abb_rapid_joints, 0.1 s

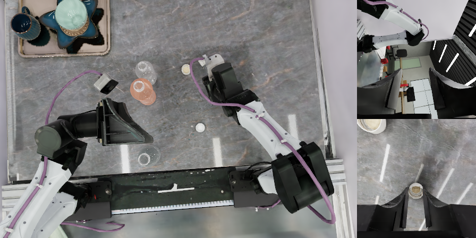R joints 21 96 48 -14 -1 -1, 318 -181 20, 44 18 -88, 37 -93 0, 28. L joints -26 69 38 51 63 -109, 177 36 353, 0 -99 16, 1 16 99, 54. Camera 171 -45 931, 6 0 -100, -8 -100 -1
T_ROB_R: MoveAbsJ [21.0,95.5,48.2,-14.3,-0.8,-0.7], vmax, fine, tool0;
T_ROB_R: g_MoveTo 27.9;
T_ROB_L: MoveAbsJ [-25.5,68.7,38.4,50.7,63.0,-109.1], vmax, fine, tool0;
T_ROB_L: g_MoveTo 54.4;

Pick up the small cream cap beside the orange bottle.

T_ROB_R: MoveAbsJ [21.0,94.9,48.4,-14.8,-0.8,-0.7], vmax, fine, tool0;
T_ROB_R: g_MoveTo 0.0;
